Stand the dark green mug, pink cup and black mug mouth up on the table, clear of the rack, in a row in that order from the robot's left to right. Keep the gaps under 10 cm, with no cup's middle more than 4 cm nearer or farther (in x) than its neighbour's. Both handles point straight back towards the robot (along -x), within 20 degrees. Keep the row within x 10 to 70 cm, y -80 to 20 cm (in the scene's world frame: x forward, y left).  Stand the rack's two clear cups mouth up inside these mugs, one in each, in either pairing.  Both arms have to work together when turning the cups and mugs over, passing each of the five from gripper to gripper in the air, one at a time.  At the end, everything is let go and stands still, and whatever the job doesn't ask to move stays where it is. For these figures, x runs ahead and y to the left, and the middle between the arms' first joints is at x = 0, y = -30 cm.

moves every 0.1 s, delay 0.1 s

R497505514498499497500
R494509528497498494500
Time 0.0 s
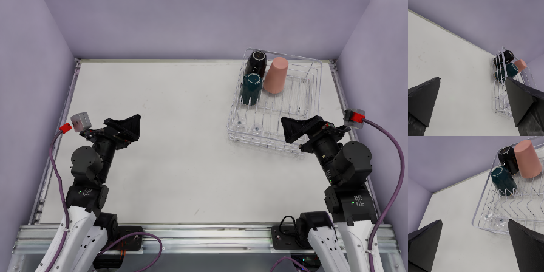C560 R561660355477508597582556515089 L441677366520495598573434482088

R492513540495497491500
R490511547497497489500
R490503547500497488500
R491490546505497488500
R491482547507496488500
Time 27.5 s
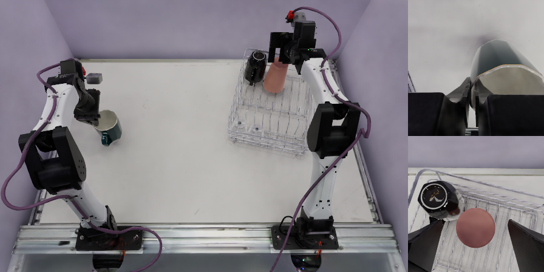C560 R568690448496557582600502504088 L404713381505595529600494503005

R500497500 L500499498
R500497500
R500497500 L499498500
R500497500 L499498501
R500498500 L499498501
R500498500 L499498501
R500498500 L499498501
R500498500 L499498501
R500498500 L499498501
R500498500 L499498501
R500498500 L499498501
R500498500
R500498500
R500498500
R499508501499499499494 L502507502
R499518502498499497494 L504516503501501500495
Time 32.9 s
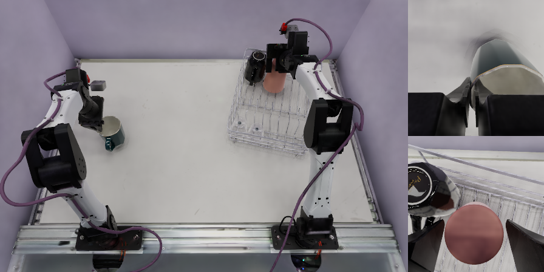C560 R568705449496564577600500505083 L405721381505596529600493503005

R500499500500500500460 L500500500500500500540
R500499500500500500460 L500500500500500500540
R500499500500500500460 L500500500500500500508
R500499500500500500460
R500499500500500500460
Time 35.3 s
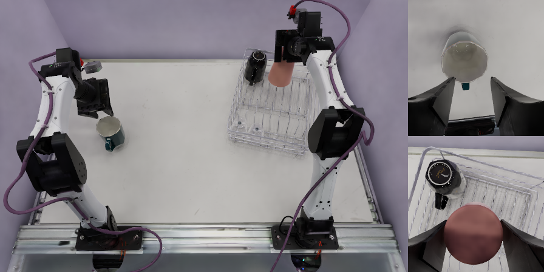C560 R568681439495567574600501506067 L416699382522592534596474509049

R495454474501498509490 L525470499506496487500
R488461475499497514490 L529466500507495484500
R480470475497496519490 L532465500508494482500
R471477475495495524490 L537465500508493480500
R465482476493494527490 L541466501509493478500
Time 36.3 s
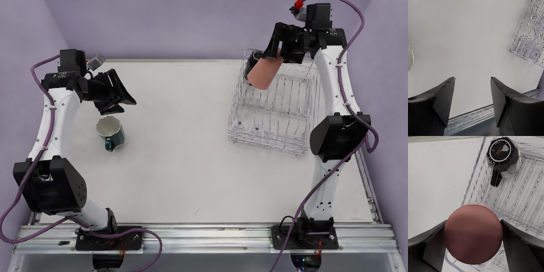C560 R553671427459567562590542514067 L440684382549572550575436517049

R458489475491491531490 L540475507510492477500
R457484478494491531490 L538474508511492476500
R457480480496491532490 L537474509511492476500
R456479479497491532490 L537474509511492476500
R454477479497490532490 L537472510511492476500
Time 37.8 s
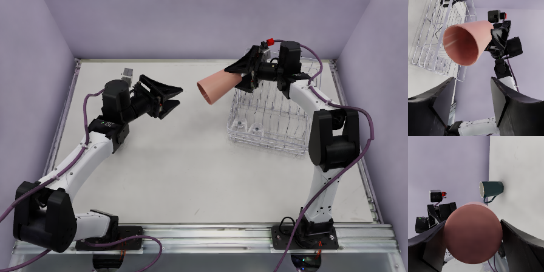C560 R518681413408520532521598499067 L479671383567518572514402512049

R487480486502494512490 L503482509508492491500
R489486486501494511490 L504484508507493492500
R488492485499494510490 L505487506507494492500
R489496486499494509490 L504488507506494493500
R489500487498495509490 L504491507506494493500
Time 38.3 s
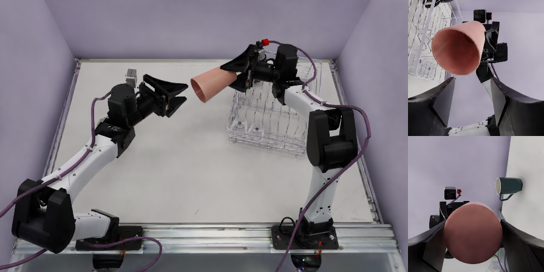C560 R513675411405508529509600501067 L483667383566509575505400508049

R490504489497495508490 L504491507505494494500
R493506491497496506490 L502494507504495495500
R495507493498497504490 L500497508503495497500
R498506493498498503490 L497500508503495498500
R499506493 L497502508502496499500
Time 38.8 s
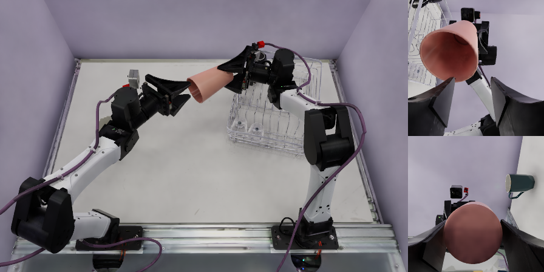C560 R510674409404501526501600500067 L485664383564503576499400505049

R499508494 L497502507502497500500
R499509494 L497502506502497500500
R498508495 L497501505502497500500
R498505497 L497500504
R499503498 L498499502
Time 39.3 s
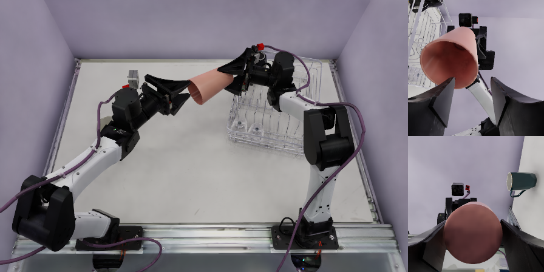C560 R510676408403500525500600499067 L485664384562502578498400504049

hold
hold
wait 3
L504500502
L509499505
L515498509
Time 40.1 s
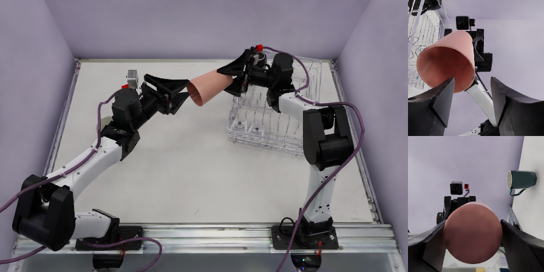C560 R510676407403500525500600498067 L485664385561501579498400503049

L519495512
L517486512
L514478512505500498500
L511476510505499498500
L511477509505500498500
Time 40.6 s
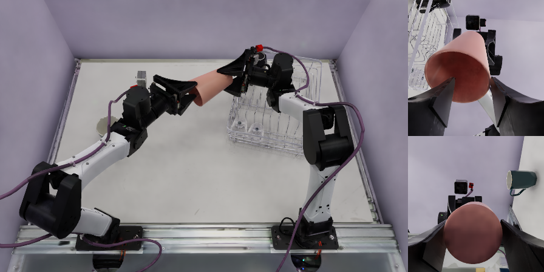C560 R510676407403500525500600498067 L490669388562506578500400507049

L511480509505500498500
L510480508505500498500
L510481508505500498500
L510481507505500498500
L509479507505500497500
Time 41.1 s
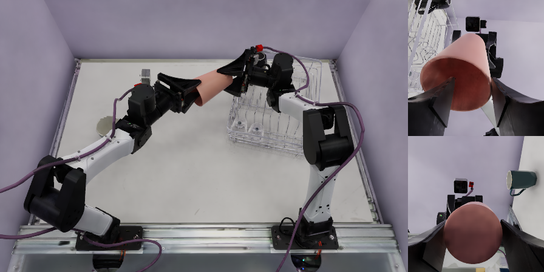C560 R510676407403500525500600498067 L493670390562506578501400507049

L507479505505500497500
L505478504505500497500
L504477504505500497500
L504477503505500497500
L504478503505500497500
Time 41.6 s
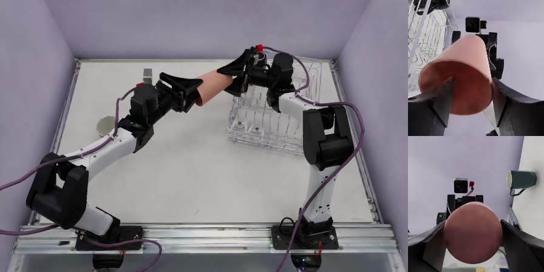C560 R510676407403500525500600498067 L494670391561505579500400506049

L503480503504500498500
L502488502
L500496501
L500502500
L500504499
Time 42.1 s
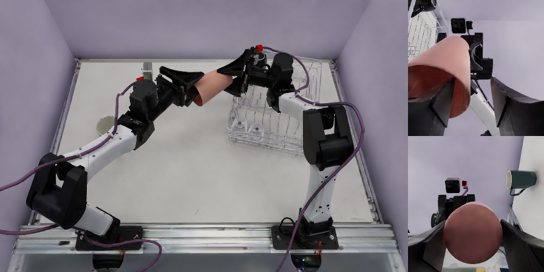C560 R510677407403500525500600498067 L495664392562500579498400502049

L500504499
L500504499
L500505499
L500504500
L500504499
L500504500
L500504499
L499504500
L500504500
L500503500
L500503500
L500502500
L500502500
L500502500
hold
L500502500500500500460
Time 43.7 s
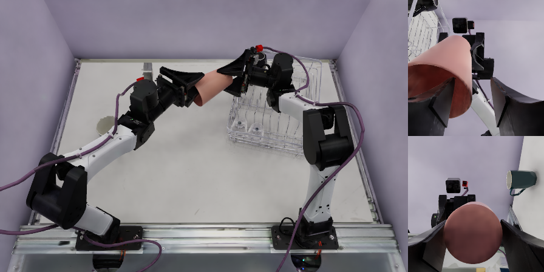C560 R510677407403500525500600498067 L495664392562501579498400502049

L500502500500500500460
L500502500500500500461
L499500499500500500488
L499497499501500499494
L499498499502500500494
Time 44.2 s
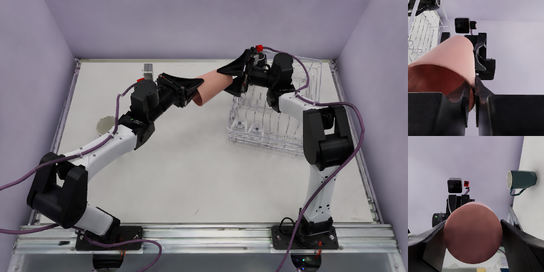C560 R510677407403500525500600498067 L495665392561502579498400504006

L499498499502500500495
L499498499
L499498499
L500498499
L500497499
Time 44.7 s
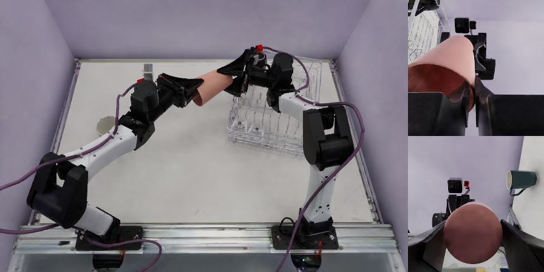C560 R510677407403500525500600498067 L495665392561502579498400504006

L500497499
L500497500
L500498500
L500498500
L500498500
L500498500
L500498500
L500498500
L500498500
L500498500
L500498500
hold
L500498500
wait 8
R500500500500500499516
R500500500500500499516
R500500500500500500515
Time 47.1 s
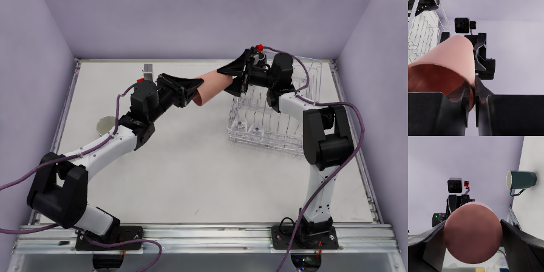C560 R510677407403500525500600498074 L495665392562501579499400502005

R500498500 L499498500498500498495
R500496500 L499497500497500496495
R500496500 L499497500496500496495
R500496500 L500497500497500496495
R500497500 L499497500497500496495
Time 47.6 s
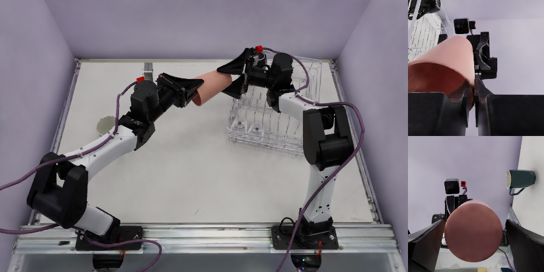C560 R510677407403501525500600496082 L495666392562501579502400500005

R500497500 L499498500498500497495
R513498509502501500500
R525499517502502499500
R533499523
R537501532503508497500 L491502499496503507495
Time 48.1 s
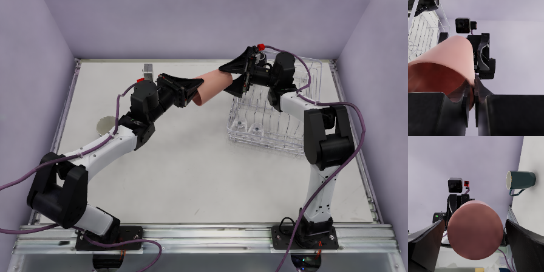C560 R513675409403500525500600500082 L495665392561501579498400503005

R534510536503512495500 L482504498492506514495
R528516538504517492500 L474510498488509521495
R524519540505521490500 L470512497487511524495
R521521542506524488500 L472517493486513525495
R521519542506525487500 L475525488484514527495
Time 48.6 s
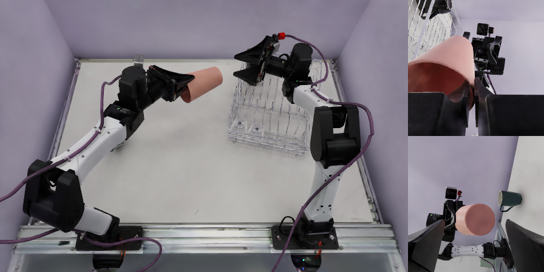C560 R525673419408502540506599510082 L487663393563515576511401511005

R523515542507526485500 L476531486483515528495
R524511541508526483500 L476535486483515528495
R526509539508526481500 L476543488482515529495
R526508537508525480500 L475548487481515529495
R526506535508524478500 L475549486481515529495
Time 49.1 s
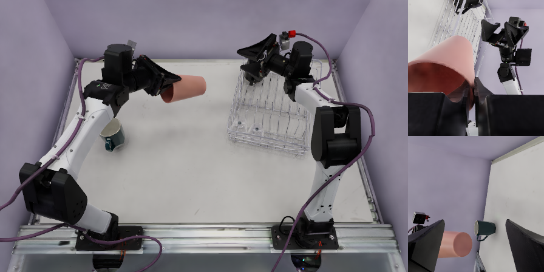C560 R532678430424511564526596514082 L478664392563542565540410519005

R525505534507523477500 L474546484483515529495
R524505532506522476500 L473545484484515529495
R524506530505522476500 L472546484485514530495
R521510528504521475500 L470548485486513530496
R518514526502520474500 L469550485487512531495
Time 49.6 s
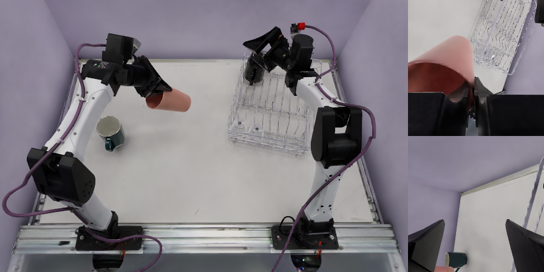C560 R541678441447521582552585512082 L470674389554567550567429522005

R517517526501519473500 L470551486487512531495
R517521526499518472500 L471550487488512531496
R518529526497518472500 L473552488489513531495
R519539526494518472500 L475553487490513531496
R519545523492518471500 L478556486491513531495
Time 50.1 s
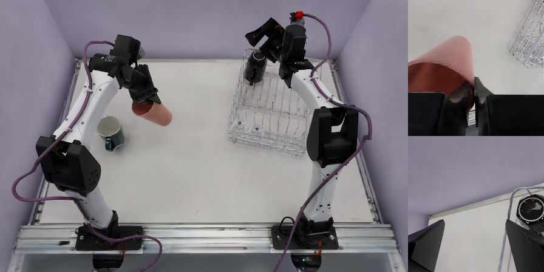C560 R545675448472525593575566505082 L461687386534585539588456519005

R519544521491517471500 L478561485491513532495
R514535514492513478500 L481555486490510525495
R513531512492511480500 L482553490492509523496
R512529509493510481500 L484547495494508521495
R511527510493510482500 L486547494494508521495
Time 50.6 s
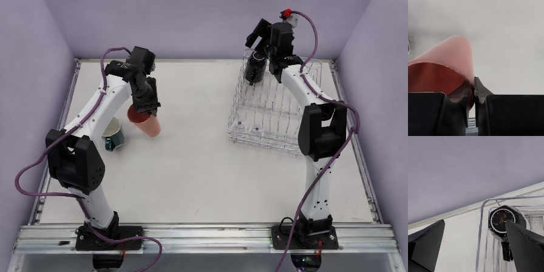C560 R549681454494533594589544490082 L456700383515593533598481510005

R507528507493508485500 L489541494494507518495
R507531507492509483500 L490533494494505514495
R507531507491509482500 L490527494494504510495
R507530508491509482500 L491522494493503508495
R505529505492507485500 L492522492493503507495
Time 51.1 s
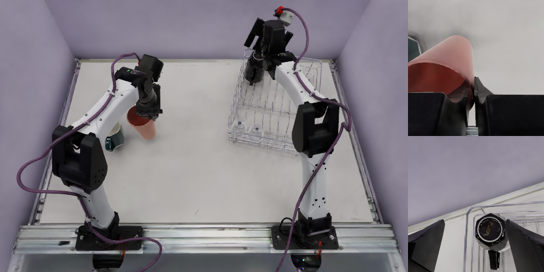C560 R550683457509535593594529480082 L454706383505594534600492505005

R506530502492507486500 L493522491492502507495
R507529502492507486500 L493521491492502507495
R506527504492507486500 L494520491493502506495
R505527505492507485500 L495514491494502504495
R504528502492506487500 L497506493496501502495
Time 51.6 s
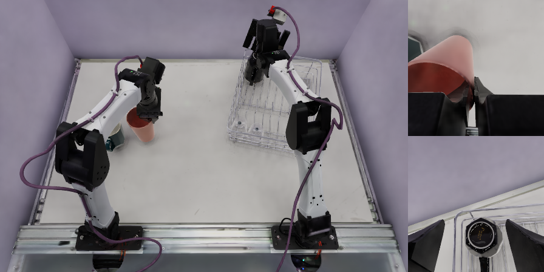C560 R552686460520536591595515473082 L453711382502595530600497504005

R503527499492505490500 L499499496
R502525498493503493500 L500498498
R501520498494502495500 L500498498
R500518499495502496500 L500498500
R499518499495502497500 L501498501
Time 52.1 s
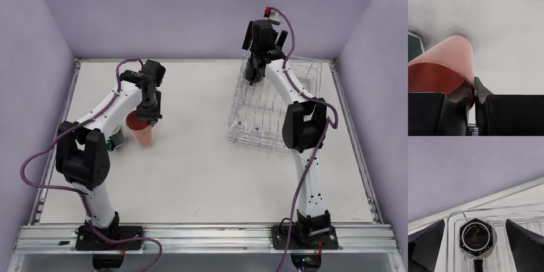C560 R552688460526537589595507470082 L452712381500596527600499503005

R499518500496502497500 L501498502
R499519499496501497500 L501498502
R499516499496500498500 L501498502
R499509499 L501498502
R501503499 L501498502
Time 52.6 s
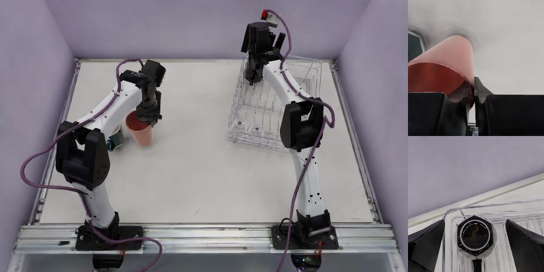C560 R552693460528540587595503468082 L452712380500596527600499503005

L501498502
R501497501 L501498502
R500497500 L501498502
R500497501 L501498502
R500497501 L501498502
R500497500 L501498502
R500497500
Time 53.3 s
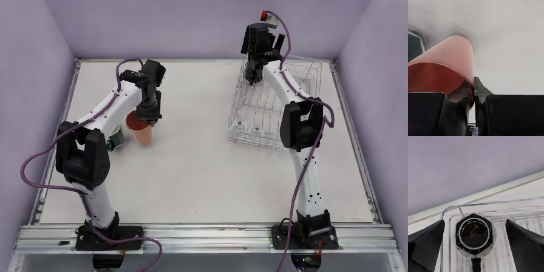C560 R552693460528541587595503468082 L452712381500596527600499503005

R500497501
R500497500
R500497500
R500497500
R500497500
R500498500
R500497501
R500498500
R498506500498496500506 L500508500
R496515500494492500506 L500515500501501500495
R496523500493492499500 L500517500
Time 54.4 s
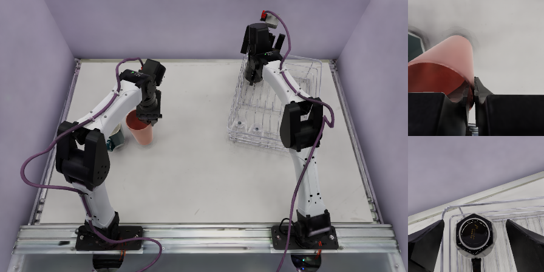C560 R551693460527541587595503469085 L452711381501596528600499503005

R497528500492494499500 L500520498
R499531499492496499500 L499517497
R501534498492498498500 L499514497
R502536498492498498500 L499513497
R504536498492499498500 L499513496
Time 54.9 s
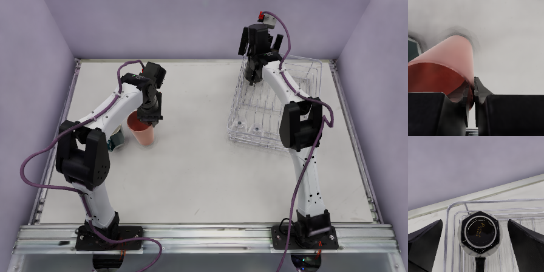C560 R549695461522542588597503474087 L453714382501596529600498503005

R504536498492499498500 L499512496
R504534498492499498500 L499511495
R504534498492499498500 L498512495
R504533498492499498500 L498514494
R504531498493499499500 L498515494
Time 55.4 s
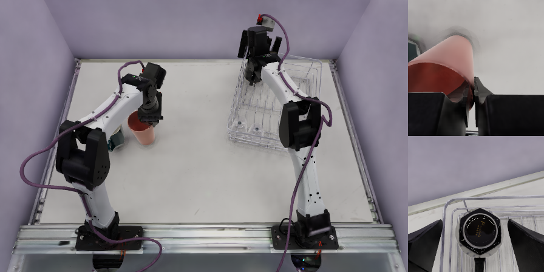C560 R549699461522544587597501475087 L453715382501595530600498503005

R504529498493499499500 L498513494
R504526498494499499500 L498512495
R505525498494500499500 L499510495
R505525498494500499500 L498511495
R505525498494500499500 L498510494
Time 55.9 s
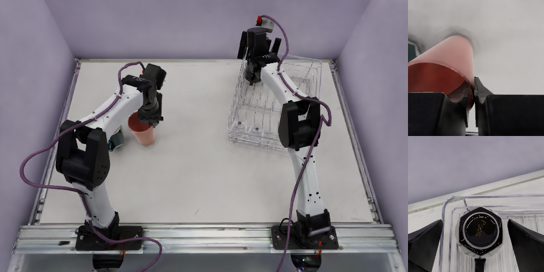C560 R549701461522545587597501475087 L453716382501595530600498503005

R504523497494500499500 L498509495
R503516497495500499500 L499506496
R501507497 L499506496
R499501498 L499506496
R497499499 L499506496
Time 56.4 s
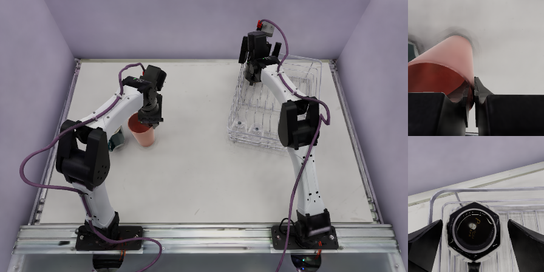C560 R551707460523549584597499475087 L453717382501596529600498503005

R497499499 L499506496
R498499499 L499506496
L498506496
L498506496
R499500500500500500460 L498506496499500500540
R499501500500500500460 L499506496499500500540
R499500501501500500460 L498505496499500500540
R500500501501500500460 L500499500500500500509
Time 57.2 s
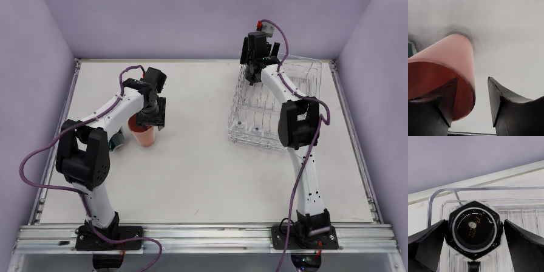C560 R551707460523550584597499475077 L452719380501596528600498503043

R500497499501500500460 L501481502501500500505
R501494497 L501466502
R501493496 L501459502
R503480488 L502450502502500498500
R505467480 L502450497501499496500
